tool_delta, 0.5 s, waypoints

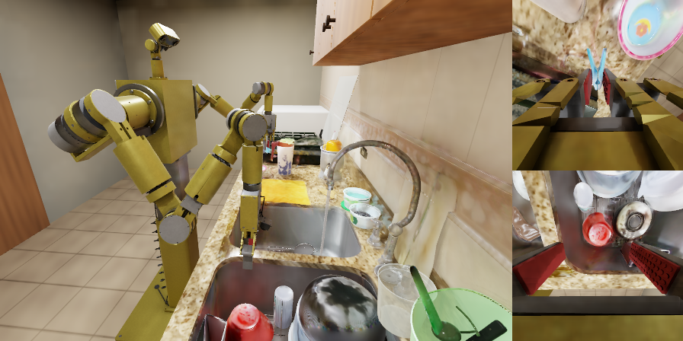R -16 445 547, -3 100 0, -11 0 -99, 83. L 64 389 1483, -3 100 4, -93 -1 -37, 15. Camera 763, 0 34 94, 100 0 0

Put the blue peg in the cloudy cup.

L510533371501501500494
